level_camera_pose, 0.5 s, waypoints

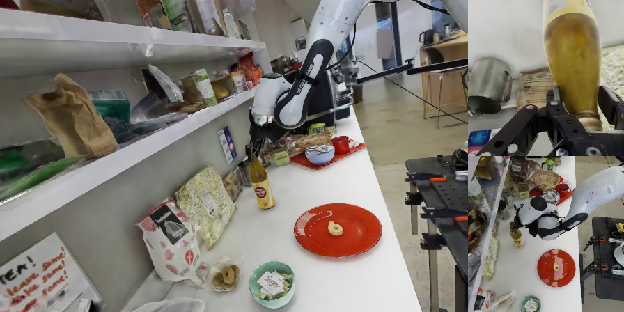R -16 306 896, -41 86 32, -61 0 -79, 43. Camera 537, -9 29 95, 95 31 0
R496576474459586532439500421043

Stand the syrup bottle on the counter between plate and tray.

R508564472469586541420500439003
